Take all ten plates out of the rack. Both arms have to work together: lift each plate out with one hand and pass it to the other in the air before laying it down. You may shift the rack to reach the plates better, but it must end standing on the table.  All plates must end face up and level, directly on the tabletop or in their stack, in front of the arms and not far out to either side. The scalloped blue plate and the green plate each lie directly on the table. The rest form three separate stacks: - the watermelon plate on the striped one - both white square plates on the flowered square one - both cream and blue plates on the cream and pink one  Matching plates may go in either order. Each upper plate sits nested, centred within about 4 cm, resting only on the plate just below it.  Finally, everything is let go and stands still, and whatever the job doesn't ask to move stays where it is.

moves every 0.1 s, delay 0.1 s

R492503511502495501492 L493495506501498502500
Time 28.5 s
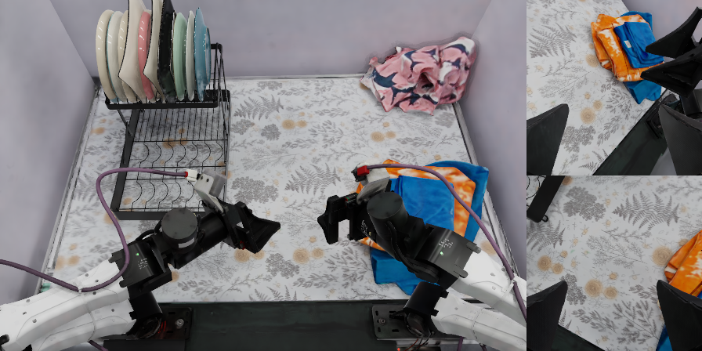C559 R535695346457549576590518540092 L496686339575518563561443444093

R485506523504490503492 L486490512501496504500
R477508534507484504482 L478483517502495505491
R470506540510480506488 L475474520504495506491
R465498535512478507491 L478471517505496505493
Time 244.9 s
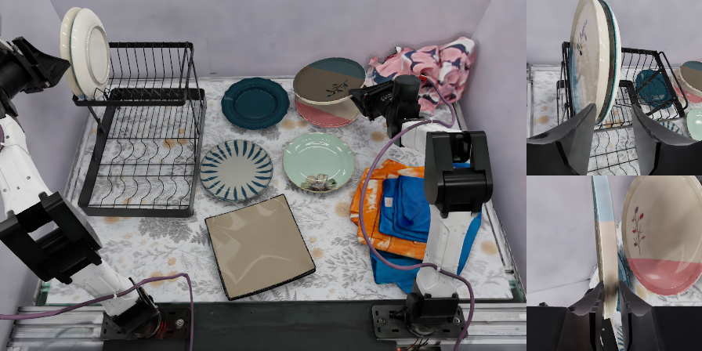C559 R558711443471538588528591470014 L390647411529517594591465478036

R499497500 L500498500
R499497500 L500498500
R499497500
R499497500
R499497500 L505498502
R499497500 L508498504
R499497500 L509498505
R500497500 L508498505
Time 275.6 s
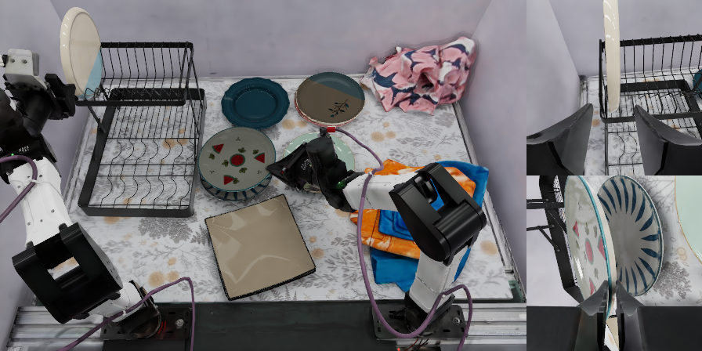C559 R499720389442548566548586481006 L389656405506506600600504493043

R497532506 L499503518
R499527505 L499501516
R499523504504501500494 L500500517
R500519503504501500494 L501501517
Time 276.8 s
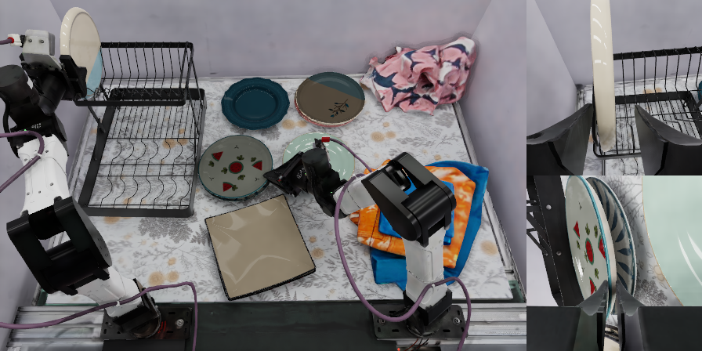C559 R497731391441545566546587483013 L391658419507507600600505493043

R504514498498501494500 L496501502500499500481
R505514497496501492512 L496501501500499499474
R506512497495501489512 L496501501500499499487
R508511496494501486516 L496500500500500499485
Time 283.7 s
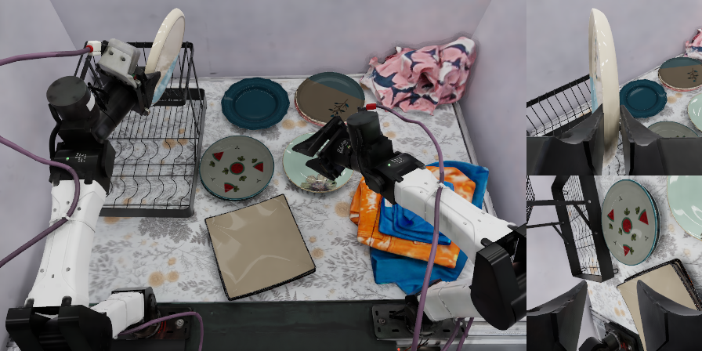C559 R518691380447554566555581478050 L446638394544497590588519457013

R505472490 L526484484516503509490
R507468488500499502506 L526487484518504510490
R509464486500499502506 L525490485520504511490
R509466486 L520492487519503511490
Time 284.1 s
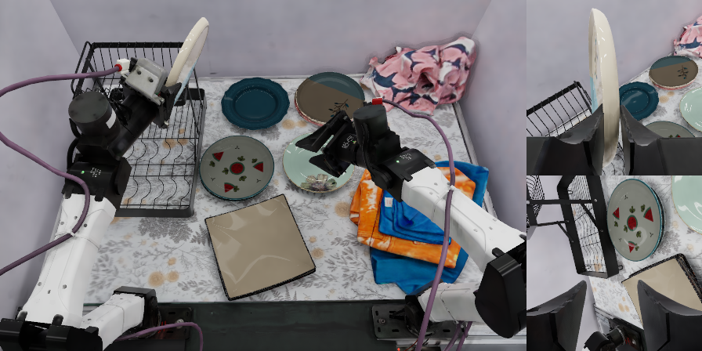C559 R520685379447554566554581478054 L456640388551494586583529453013

R508462486 L524497485521507512490
R507463485 L525498484524509514490
R506472486 L519494487523507512490
R506470486 L524495484524510513490
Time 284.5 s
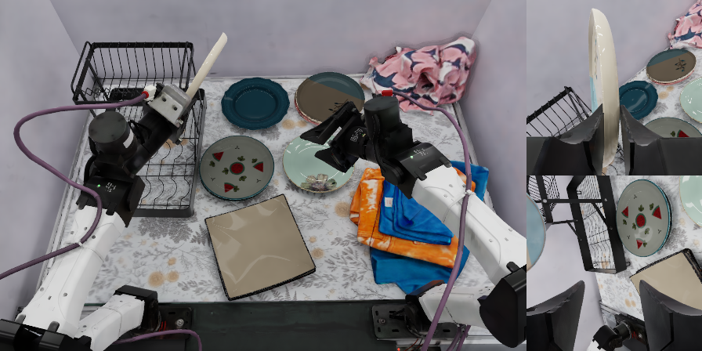C559 R522676377447552567553582478056 L463648385557494582576540449013

R505468485 L527494482527512513490
R504471487499498501500 L522490484526510511490
R502465487 L526494481526512512490
R500465486 L528495480527513513490
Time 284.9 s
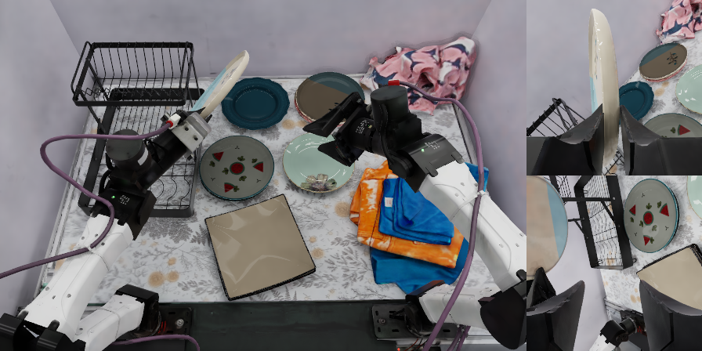C559 R522668376446552567553582479056 L470655381566493575566553446013

R500468487 L523490483526511511490
R497468489 L525494481526512512490
R496478490496499500500 L525494482526512511490
R496485491495499499500 L521492485525510509490
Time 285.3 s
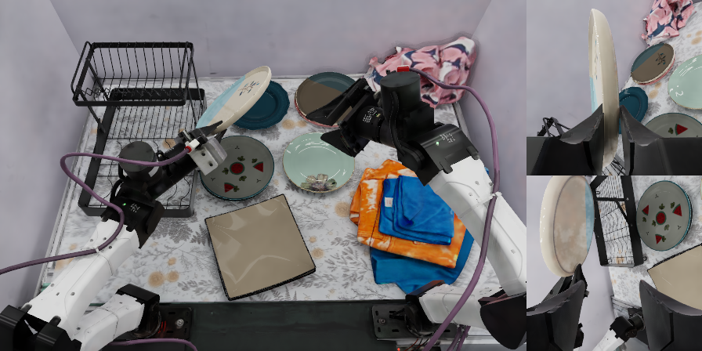C559 R523657375445549568551584481056 L477661377575493566553565446013

R495486490496499500500 L520494486523510509490
R496489490497499499500 L518493488522509508490
R497490491497499499500 L517494490521508507490
R497490493 L516495492519507507490
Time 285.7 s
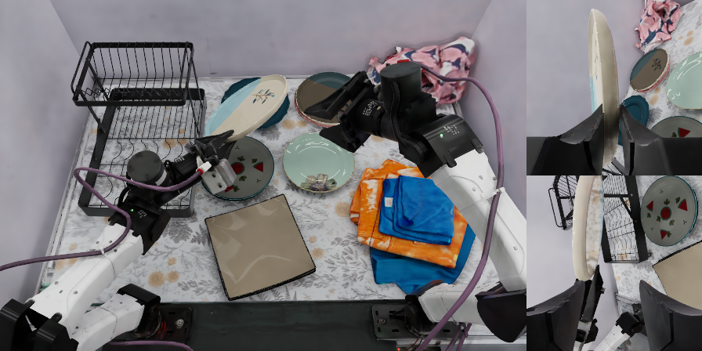C559 R521652374445550567550584479056 L483664373581492557543575449013

R498492494 L514496493517506506490
R499493494 L512494495515505505490
R499495494 L510493495515505504490
R499494494 L510494495514505503490
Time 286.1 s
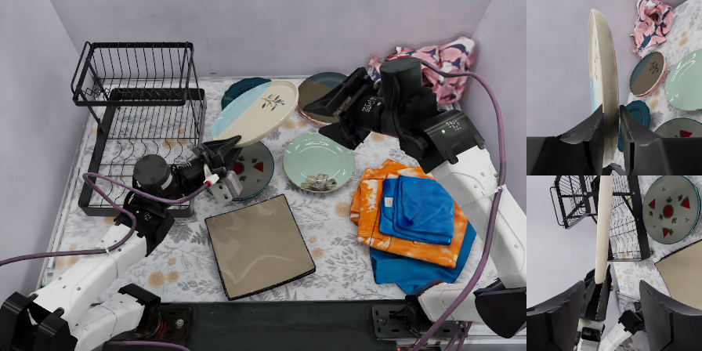C559 R521650373445550566550584479056 L486666371585493552536580451013

R499494494 L510495495514505503490
R498494494 L511496494513505503490
R499495494 L509494495513504503490
R499496495 L507491496512503502490
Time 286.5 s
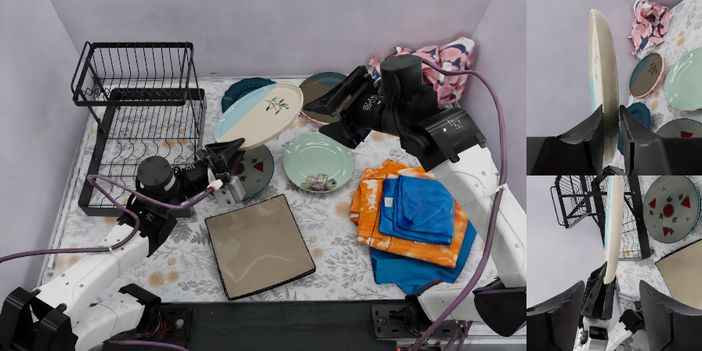C559 R521649373445551566551584478056 L488668370586494550533582453013

R499497495 L505489498512502501490
R499496495 L504489499511502500490
R499496495 L504489499511502500490
R499497496 L504489499510502500490
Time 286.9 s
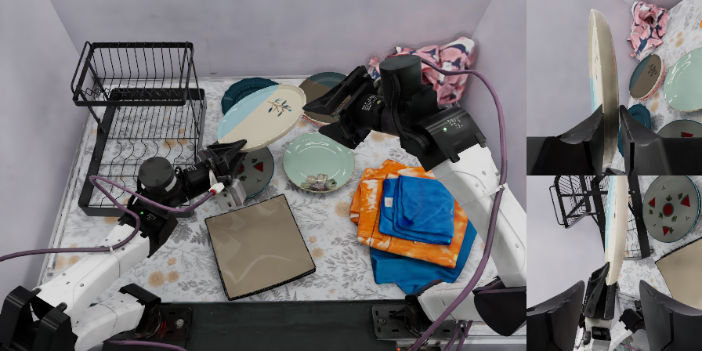C559 R521649373445551566551583478056 L488668369587494549531583454013

R500499497 L503490498509501500490
L502491498507501500490
L501492498505501500490
L500495500
